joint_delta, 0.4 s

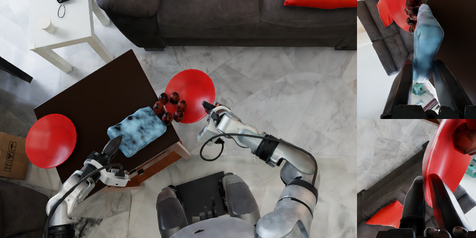R joints -35 -40 45 3 -56 1 51, 351 -119 782, 57 15 -80, 51 70 50, 7. L joints -19 70 -20 2 38 -40 -19, 315 159 873, 60 -59 -55, -23 53 -82, 25. Camera 137 -56 1615, 24 4 -97, -30 -95 -12

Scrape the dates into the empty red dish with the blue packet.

R498499499499502497493493 L383396427579552480470475
